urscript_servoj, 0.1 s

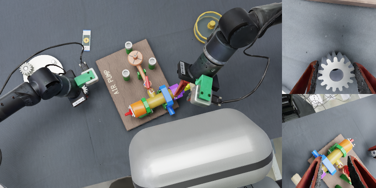R joints 40 139 -50 23 -59 -73, 274 -70 245, -37 52 -77, 48 82 32, 29. L joints -17 134 -71 20 64 11, 402 216 22, 4 -25 -97, -97 -24 2, 42. Camera 166 75 1037, 17 -5 -98, -26 -96 0
servoj([0.7022, 2.4293, -0.8781, 0.3967, -1.0376, -1.2783]) # right
rq_move(173) # right
servoj([-0.2903, 2.3430, -1.2416, 0.3470, 1.1189, 0.1952]) # left
rq_move(137) # left

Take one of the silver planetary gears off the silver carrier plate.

rq_move(172) # right
servoj([-0.2817, 2.3451, -1.2490, 0.3510, 1.1122, 0.2051]) # left
rq_move(255) # left
